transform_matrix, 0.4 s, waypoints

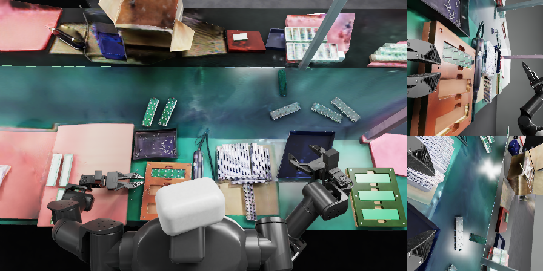R 381 -446 237, 77 31 -56, 37 -93 -1, 92. L 292 260 53, 5 -97 -25, -100 -5 1, 13. Camera 38 -44 1337, 35 0 -94, -2 -100 -1
right matrix: 0.526 0.370 0.766 0.381 0.199 -0.929 0.313 -0.446 0.827 -0.012 -0.562 0.237; gripper: 0.092
left matrix: 0.021 -0.998 0.051 0.292 -0.248 -0.055 -0.967 0.260 0.969 0.008 -0.249 0.053; gripper: 0.013

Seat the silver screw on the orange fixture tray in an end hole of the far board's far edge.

left matrix: 0.019 -0.998 0.055 0.293 -0.244 -0.058 -0.968 0.260 0.970 0.005 -0.244 0.052
